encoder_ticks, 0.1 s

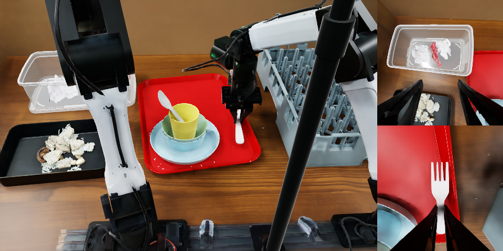R joints 35 128 99 -61 1 41, 346 -3 35, -1 -1 -100, -10 -99 1, 13. L joints 19 100 86 -42 -1 11, 432 389 198, 54 18 -82, 16 -98 -10, 65. Camera -335 164 626, 75 -3 -67, -4 -100 0
2445,3506,3175,1356,2061,2510,13,2262,3181,3021,1570,2041,2177,65

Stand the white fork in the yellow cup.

2471,3403,3172,1342,2105,2490,0,2262,3181,3021,1570,2041,2177,66
